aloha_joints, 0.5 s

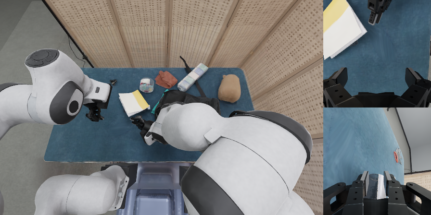R joints 24 13 17 -152 151 128 69, 330 150 105, 36 85 -38, 45 21 87, 24. L joints -1 -41 0 -154 1 113 46, 328 247 310, 0 1 -100, -100 3 0, 85. Camera 132 -37 857, 37 3 -93, 5 -100 -1
[-0.010, -0.719, -0.005, -2.684, 0.011, 1.965, 0.797, 1.00, 0.426, 0.226, 0.296, -2.660, 2.632, 2.227, 1.201, 0.28]

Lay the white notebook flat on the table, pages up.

[-0.010, -0.719, -0.005, -2.684, 0.011, 1.965, 0.797, 1.00, 0.429, 0.279, 0.292, -2.624, 2.639, 2.218, 1.176, 0.28]
